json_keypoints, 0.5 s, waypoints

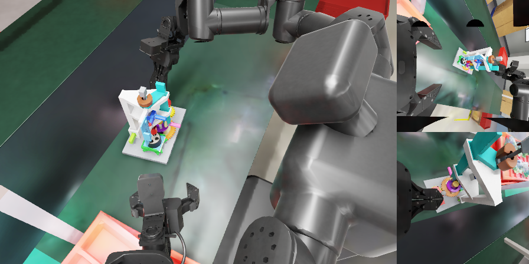R 536 -170 118, 7 46 -89, 99 -12 1, 0. L 297 137 191, 40 -58 -71, -82 -57 0, 108. Camera 101 321 886, 25 -46 -85, -88 -47 0
{"right": {"points": [527.7, -224.8, 224.3, 525.9, -168.9, 117.6, 545.8, -171.4, 117.9]}, "left": {"points": [248.3, 206.1, 276.0, 244.2, 100.4, 190.6, 349.0, 173.5, 190.7]}}

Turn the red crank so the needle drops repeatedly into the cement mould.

{"right": {"points": [524.9, -212.1, 222.3, 521.4, -155.6, 116.0, 541.3, -157.9, 116.0]}, "left": {"points": [248.2, 206.0, 276.1, 244.2, 100.3, 190.8, 348.9, 173.4, 190.8]}}
